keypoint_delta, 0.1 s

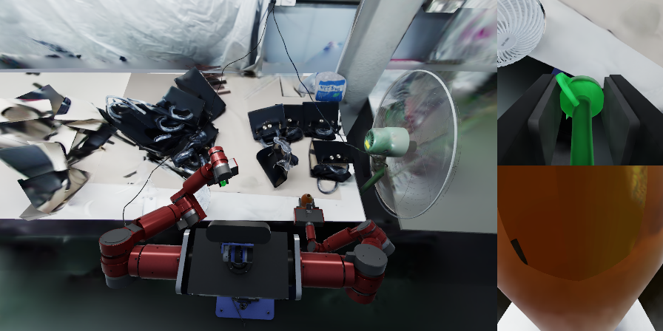R 314 1368 492, 4 31 95, 100 0 -4, 60. L -123 1120 498, 0 100 0, 91 0 42, 25. Camera 1424, 0 89 46, 100 0 0

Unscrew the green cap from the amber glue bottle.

R499513499542502499462502502 L500500500477500490523500511
